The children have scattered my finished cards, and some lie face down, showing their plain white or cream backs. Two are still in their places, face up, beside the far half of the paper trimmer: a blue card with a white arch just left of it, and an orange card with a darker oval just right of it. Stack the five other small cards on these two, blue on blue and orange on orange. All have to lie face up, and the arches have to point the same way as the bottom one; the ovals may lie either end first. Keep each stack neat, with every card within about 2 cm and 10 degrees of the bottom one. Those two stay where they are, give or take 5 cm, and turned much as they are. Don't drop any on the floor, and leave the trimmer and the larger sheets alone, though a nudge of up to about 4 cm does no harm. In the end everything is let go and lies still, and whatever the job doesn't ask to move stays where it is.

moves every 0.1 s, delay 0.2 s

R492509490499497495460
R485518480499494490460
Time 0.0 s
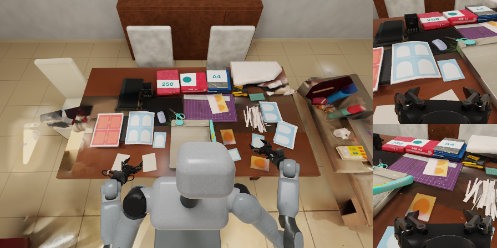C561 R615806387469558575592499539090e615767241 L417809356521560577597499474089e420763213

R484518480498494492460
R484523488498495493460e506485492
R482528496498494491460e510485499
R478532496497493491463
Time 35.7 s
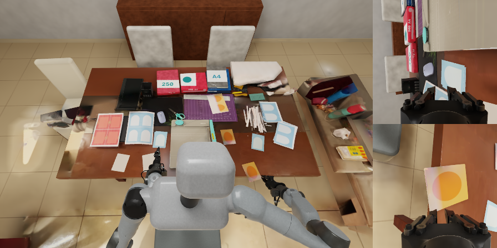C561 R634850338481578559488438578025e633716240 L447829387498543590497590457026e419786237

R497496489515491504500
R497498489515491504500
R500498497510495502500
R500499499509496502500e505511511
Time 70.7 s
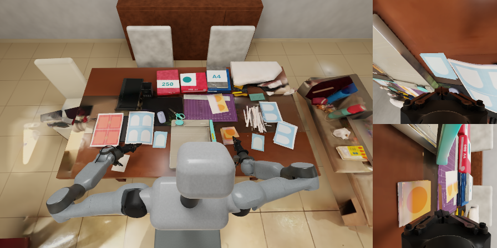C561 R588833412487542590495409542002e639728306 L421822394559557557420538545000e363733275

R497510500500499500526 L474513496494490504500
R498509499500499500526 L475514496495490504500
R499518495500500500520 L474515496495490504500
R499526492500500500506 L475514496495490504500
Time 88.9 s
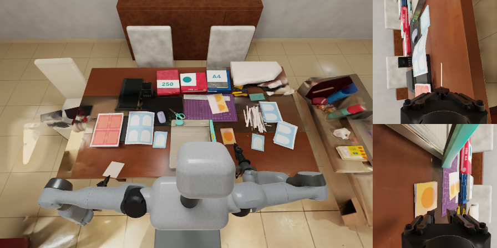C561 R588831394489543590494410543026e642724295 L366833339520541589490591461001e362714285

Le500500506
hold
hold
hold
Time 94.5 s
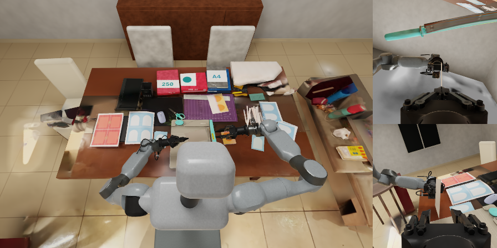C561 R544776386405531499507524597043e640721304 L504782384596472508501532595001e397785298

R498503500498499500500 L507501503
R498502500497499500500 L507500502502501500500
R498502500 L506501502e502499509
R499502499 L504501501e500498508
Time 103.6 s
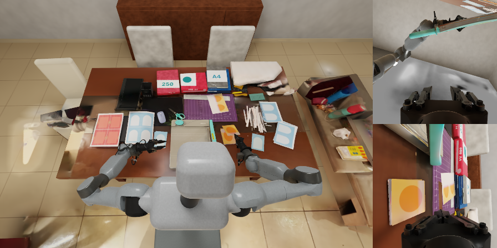C561 R590830415481542589498409542002e640727301 L467783374595470505504527596039e376763295

R496506491500500498499 L497499500e497494502
R497505493 L498499500e497494502
R497505495
R498503497
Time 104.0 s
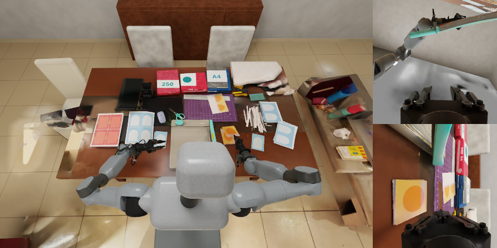C561 R589831413483541589495409541002e640728301 L466782374595470505504527596039e376763295

R498503498
R499502498
hold
hold
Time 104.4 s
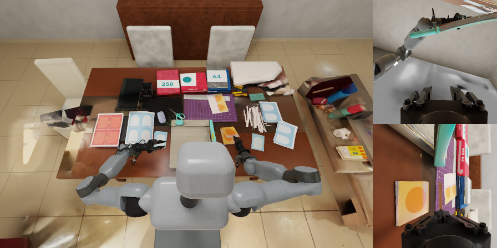C561 R589832412483542589495409542002e640728302 L466782374595470505504527596039e376762295

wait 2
R497515501500503498499
R494529502501505497499
R488528499
R492520498
R499512499499500500525
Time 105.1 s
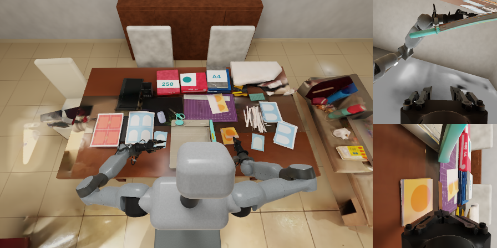C561 R588838412488541590495409541002e638732306 L466782374595470505504527596039e376762295

R500511498499500500525
R499517495500500500520
R500525492500500500506
R500521487
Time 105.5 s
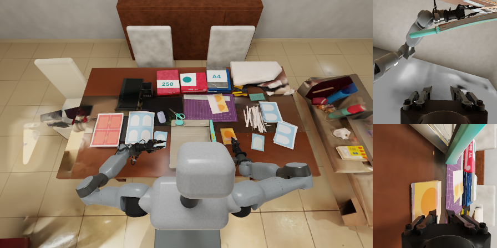C561 R588843412489542590495409541022e637736309 L466782374595470505504527596039e376762295

R500509485
R502500477
R505497469
R507484468
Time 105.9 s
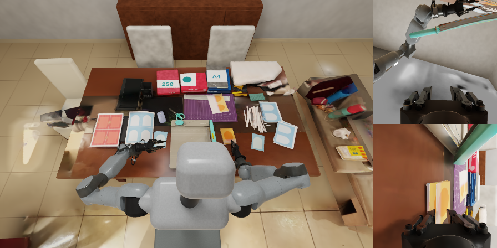C561 R587848407488542590495409541025e636738309 L466782374595470505504527596039e376762295

R507469473
R507456484
R507451491
R506467498
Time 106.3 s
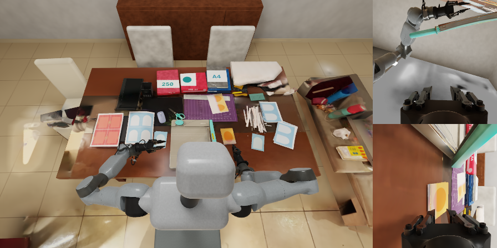C561 R588840395487543590494410542025e639732301 L466782374595470505504527596039e376762295

R506486502
R502497502
R500498502
R501498502
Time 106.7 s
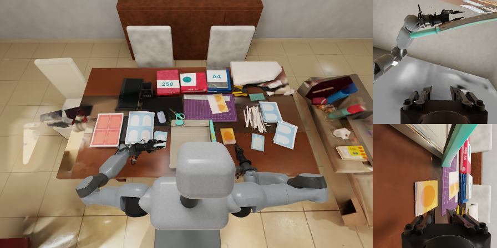C561 R589831393488542590495409542025e642724293 L466782374595470505504527596039e376762295

R501499502
R501499502
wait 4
R504502514497500500475
R509504528494500500475
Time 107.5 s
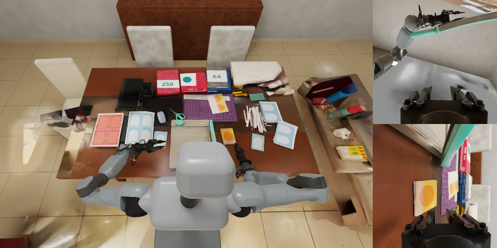C561 R589830394488542590495409542025e642724293 L466782374595470505504527596039e376762295

R511499536495500500484
R516501532495500500500
R522505529495500500500
R526507527495500499500
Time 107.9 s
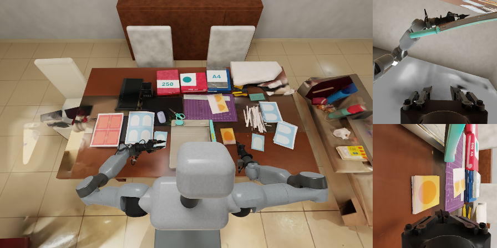C561 R593833401488549586495413549000e642724294 L466782374595470505504527596039e376762295

R528507525495500499500
R529508523494500500500
R530508522494500499500
R531507521494500499500
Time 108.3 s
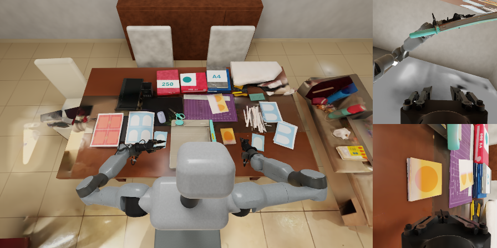C561 R603837411487558581495418557000e642724295 L466782374595470505504527596039e376762295

R531507520494500500500
R532507520495501499500
R532508518495501499500
R531509516494500500500
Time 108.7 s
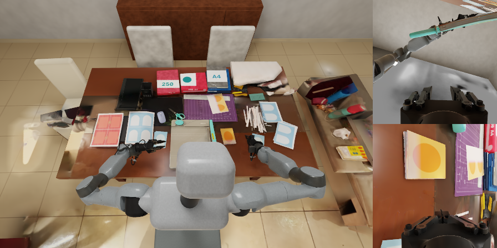C561 R616841418488565575494424565000e641724298 L466782374595470505504527596039e376762295

R533508516494500499500
R534506515494500499500
R533506514494500499500
R533506512494500499500
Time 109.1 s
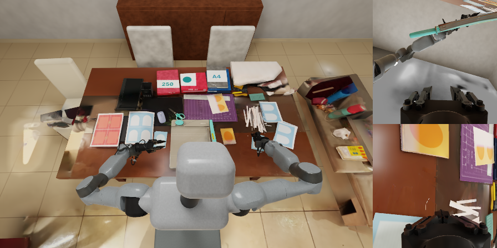C561 R629845423488572568494431572000e640726303 L466782374595470505504527596039e376762295

R520504509497500500500
R516502507498501500500
R515503504497500500500
R516503503497500499500
